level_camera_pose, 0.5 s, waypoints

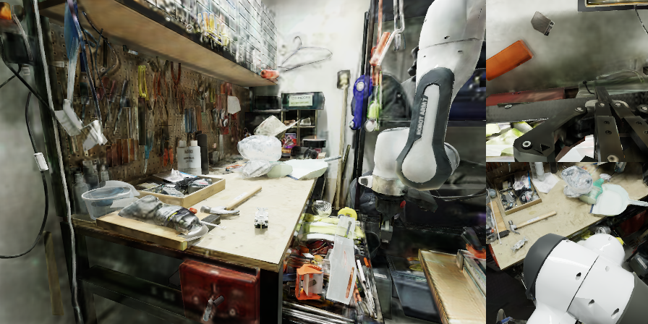R 420 371 652, 4 100 4, -50 5 -87, 0. Camera 252, 0 17 99, 100 1 0
R605593413504600504450505413000

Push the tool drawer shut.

R604603415501600505461505408000
